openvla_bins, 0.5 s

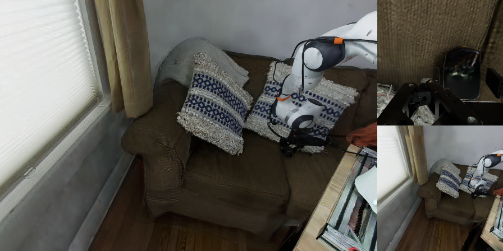R 586 150 1142, -5 77 64, -100 -8 1, 61. Camera 932, 6 -80 -60

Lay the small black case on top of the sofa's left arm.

128 131 130 128 128 128 182
